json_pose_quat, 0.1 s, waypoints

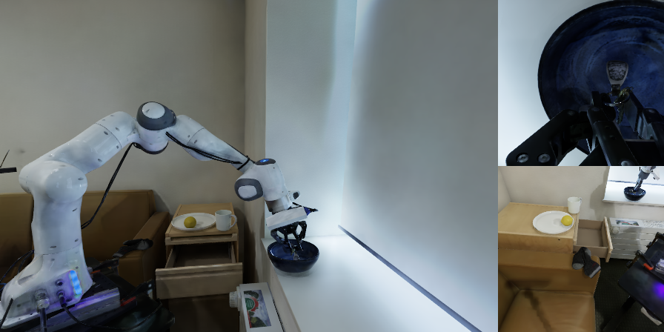R 583 -458 315, 27 -21 -94, -49 81 -33, 30. Camera -199 -850 737, 78 61 -14, 61 -79 0
{"arm": {"position": [0.583, -0.458, 0.315], "rotation": [0.103, -0.276, 0.945, -0.143], "gripper": 0.030}}

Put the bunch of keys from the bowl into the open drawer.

{"arm": {"position": [0.580, -0.449, 0.365], "rotation": [0.106, -0.275, 0.945, -0.145], "gripper": 0.000}}
